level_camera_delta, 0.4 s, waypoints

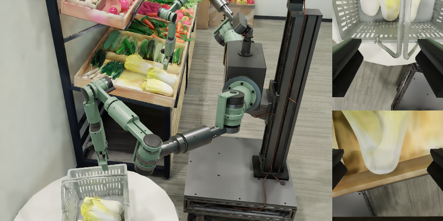R 11 1032 2003, -9 99 11, 37 -7 93, 74. L -244 985 1066, 10 100 1, -12 0 99, 52. Camera 1407, 0 56 83, 100 0 0

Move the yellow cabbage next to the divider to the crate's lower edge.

R430480550497511511501 L500500498500500500501
